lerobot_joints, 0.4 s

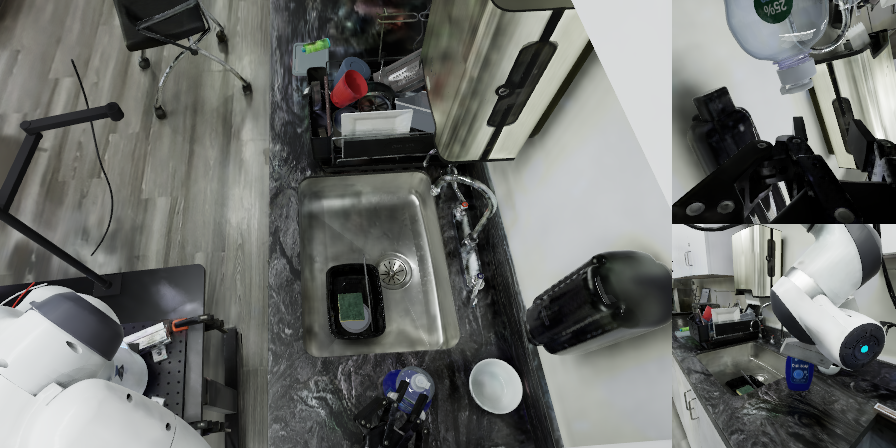R joints -20 24 -18 -111 95 88 -114, 647 -133 302, 61 79 -3, -73 58 36, 37. Camera 515 -189 1085, 5 45 -89, 99 -12 -1
{"j1.pos": -19.5, "j2.pos": 23.7, "j3.pos": -17.8, "j4.pos": -111.4, "j5.pos": 94.8, "j6.pos": 87.7, "j7.pos": -113.7, "grip.pos": 42}

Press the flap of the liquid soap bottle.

{"j1.pos": -21.9, "j2.pos": 23.7, "j3.pos": -18.6, "j4.pos": -111.3, "j5.pos": 93.6, "j6.pos": 83.6, "j7.pos": -112.6, "grip.pos": 80}
